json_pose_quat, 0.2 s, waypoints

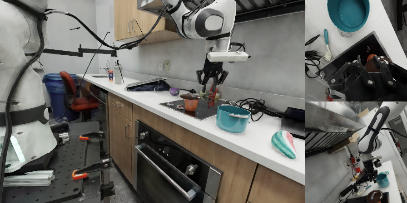R 683 21 129, 11 14 -98, -93 36 -6, 42. Camera 200 -465 233, 37 89 -26, 93 -37 5
{"arm": {"position": [0.683, 0.021, 0.129], "rotation": [0.087, -0.565, 0.820, 0.025], "gripper": 0.042}}

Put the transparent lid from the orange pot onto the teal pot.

{"arm": {"position": [0.664, 0.050, 0.133], "rotation": [0.042, -0.590, 0.806, 0.013]}}
